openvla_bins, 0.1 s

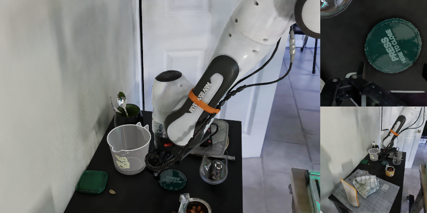R 21 204 1045, 0 82 57, -68 42 -61, 88. Camera 785, 0 -82 -57

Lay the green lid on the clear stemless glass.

128 130 130 128 128 128 254
